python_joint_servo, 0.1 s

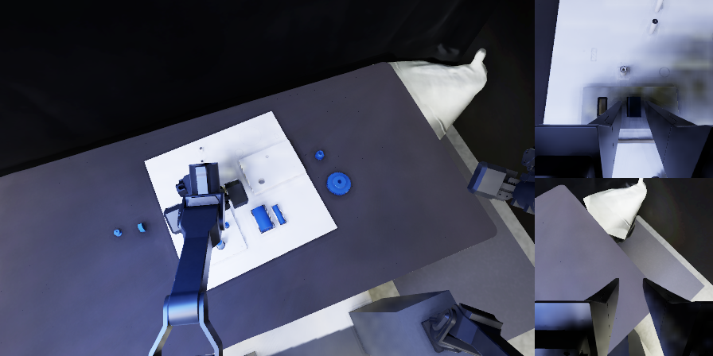R joints -40 66 60 -49 0 0, 228 -442 188, 44 -37 -82, -64 -77 0, 28. L joints -15 116 77 -23 -10 -17, 466 152 29, 49 4 -87, 8 -100 0, 26. Camera 172 98 799, 36 -13 -92, -35 -94 0
right.servo_j([-0.696, 1.145, 1.043, -0.856, -0.002, 0.000])
right.gripper.move(0.028)
left.servo_j([-0.268, 2.029, 1.341, -0.394, -0.171, -0.305])
left.gripper.move(0.026)

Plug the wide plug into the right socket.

left.servo_j([-0.265, 2.025, 1.340, -0.392, -0.170, -0.303])
left.gripper.move(0.024)
